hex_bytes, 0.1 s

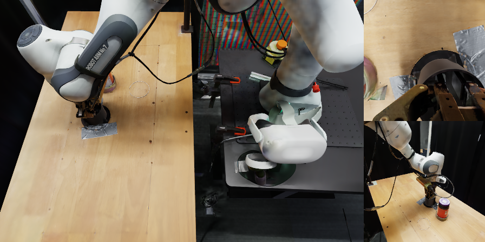R -293 718 408, 14 99 -1, -7 0 -100, 20. Camera 761, 1 89 46, 100 -1 0

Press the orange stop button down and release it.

80180076F800800800C56
